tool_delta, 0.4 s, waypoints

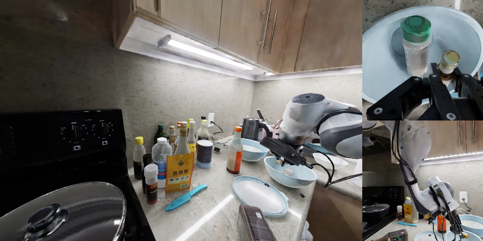R 493 299 498, 26 89 37, -45 -23 87, 21. Camera 393, 1 21 98, 100 -3 0

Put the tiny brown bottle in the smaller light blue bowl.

R507511536497496500479
